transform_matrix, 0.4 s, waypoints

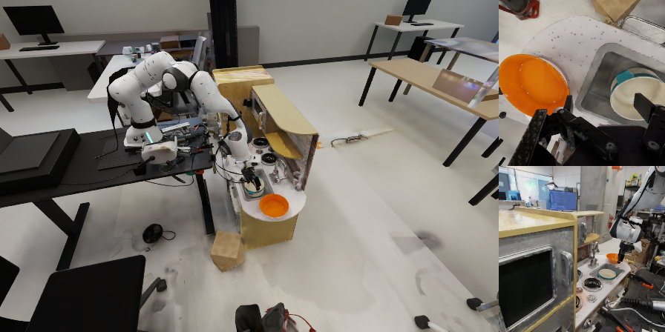R 555 -431 85, 23 -12 -97, -37 90 -20, 87. Camera 339 -1246 999, 17 72 -67, 97 -23 0
matrix: -0.899 -0.375 0.226 0.555 -0.408 0.905 -0.122 -0.431 -0.159 -0.202 -0.966 0.085; gripper: 0.087

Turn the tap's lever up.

matrix: -0.873 -0.340 0.349 0.576 -0.328 0.940 0.097 -0.400 -0.360 -0.030 -0.932 0.047; gripper: 0.088
